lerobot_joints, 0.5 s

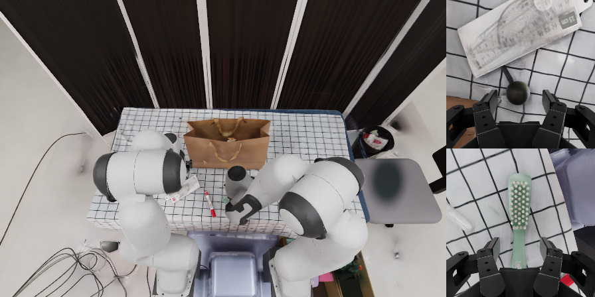R joints 18 6 23 -161 -8 166 114, 265 0 44, -2 0 -100, -94 35 1, 54. L joints -6 11 9 -153 -5 166 133, 421 284 48, 3 1 -100, -18 98 1, 60. Camera -95 27 1182, 50 3 -86, 4 -100 -1
{"right_j1.pos": 18.2, "right_j2.pos": 6.4, "right_j3.pos": 22.7, "right_j4.pos": -161.3, "right_j5.pos": -8.5, "right_j6.pos": 166.3, "right_j7.pos": 114.4, "right_grip.pos": 63, "left_j1.pos": -5.7, "left_j2.pos": 10.9, "left_j3.pos": 9.3, "left_j4.pos": -153.1, "left_j5.pos": -5.5, "left_j6.pos": 165.6, "left_j7.pos": 132.9, "left_grip.pos": 70}

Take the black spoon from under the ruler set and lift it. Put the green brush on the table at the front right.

{"right_j1.pos": 22.3, "right_j2.pos": 11.3, "right_j3.pos": 16.5, "right_j4.pos": -159.9, "right_j5.pos": -18.0, "right_j6.pos": 169.6, "right_j7.pos": 121.5, "right_grip.pos": 64, "left_j1.pos": -3.7, "left_j2.pos": 16.1, "left_j3.pos": 6.3, "left_j4.pos": -150.8, "left_j5.pos": -8.8, "left_j6.pos": 168.3, "left_j7.pos": 134.8, "left_grip.pos": 70}
